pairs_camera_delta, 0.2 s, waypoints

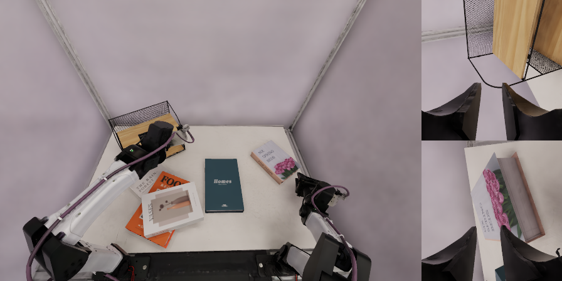R 414 172 822, 35 -36 86, -7 91 41, 28. L -245 -14 691, -27 -36 89, 26 86 43, 28. Camera 836, 3 -64 -77

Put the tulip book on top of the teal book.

R: position x=+17 y=-5 z=+11 rotation rx=+5.7 ry=+4.3 rz=+4.6 grip=+1 | L: position x=+0 y=+0 z=+0
